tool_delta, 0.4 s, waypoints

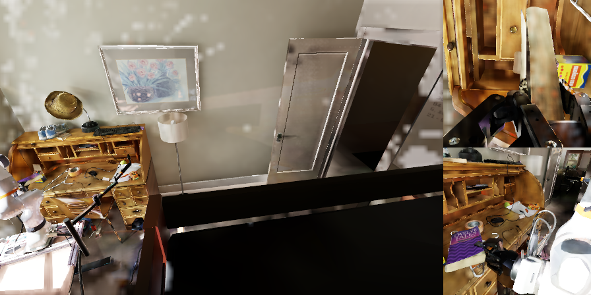R -1802 1296 1434, -20 3 98, 3 100 -2, 34. Camera 1466, 0 53 85, 100 0 0

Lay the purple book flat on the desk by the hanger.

R462585513509479504466
